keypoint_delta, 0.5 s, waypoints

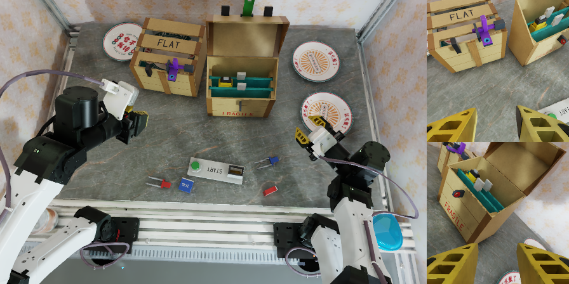R 246 663 270, -55 15 82, 66 -52 54, 37. L -201 596 282, 38 65 66, 87 -1 -49, 37. Camera 844, -1 95 32, 100 1 0

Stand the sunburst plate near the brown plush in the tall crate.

R521508500516509512529554502 L501504507498498502507499498
